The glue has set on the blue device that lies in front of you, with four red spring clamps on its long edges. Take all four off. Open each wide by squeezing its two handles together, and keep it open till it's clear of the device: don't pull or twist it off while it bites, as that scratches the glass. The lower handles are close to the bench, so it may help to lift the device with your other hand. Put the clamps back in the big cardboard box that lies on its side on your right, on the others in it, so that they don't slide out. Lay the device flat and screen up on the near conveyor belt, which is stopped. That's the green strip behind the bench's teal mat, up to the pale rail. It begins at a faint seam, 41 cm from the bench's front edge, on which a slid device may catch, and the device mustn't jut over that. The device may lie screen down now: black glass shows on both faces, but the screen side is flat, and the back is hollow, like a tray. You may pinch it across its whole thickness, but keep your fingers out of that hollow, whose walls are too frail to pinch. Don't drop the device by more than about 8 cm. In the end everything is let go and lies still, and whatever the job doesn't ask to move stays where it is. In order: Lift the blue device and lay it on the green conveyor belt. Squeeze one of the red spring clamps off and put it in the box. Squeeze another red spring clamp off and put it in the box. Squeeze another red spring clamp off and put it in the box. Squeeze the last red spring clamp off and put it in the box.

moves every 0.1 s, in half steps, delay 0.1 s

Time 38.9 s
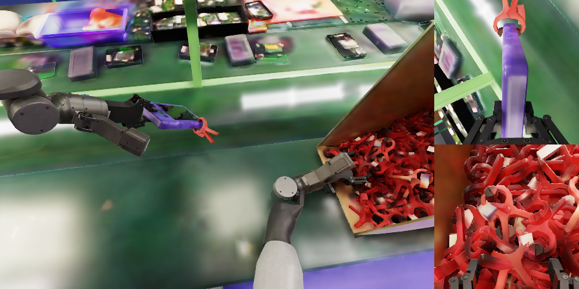C559 R610652319595500532532500405071e525623225 L457617338549570551451571449022e363547257

R482486494
R464472487
R426454480498488498500
R403442476494476498500
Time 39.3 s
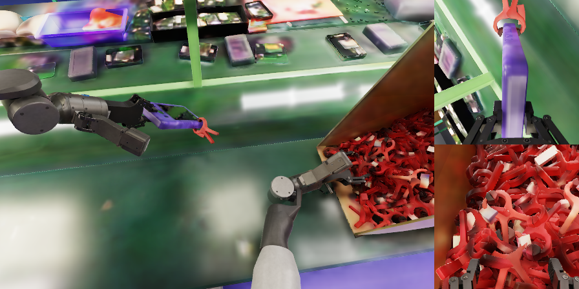C559 R605648317594500533533499406071e525624219 L457617338549570551451571449022e363547257

R379442475488454496500
R366442479486436494500
R368464485486430486500
R374476497491430478500
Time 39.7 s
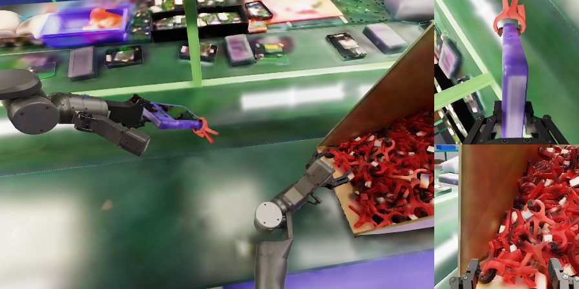C559 R581637314577501564563490423071e527623194 L457617338549570551451571449022e363547257

R380496507493432474500e552452427
R384504513495434472500e553456457
R392512517497436470500
R393518521497436468500
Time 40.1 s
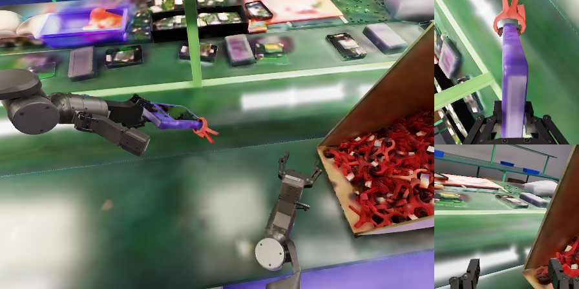C559 R556635317538492592589474462071e538614180 L457617338549570551451571449022e363547257

R397524523499436466500
R397526525501436466500
R401526530501436466500
R399524529501436466500
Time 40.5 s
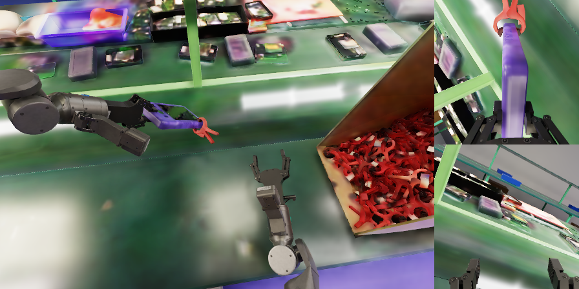C559 R534639322489489599588452504071e549609186 L457617338549570551451571449022e363547257

R401522530501436466500
R401522530503436468500
R407516538503446472500
R413514546503456476500
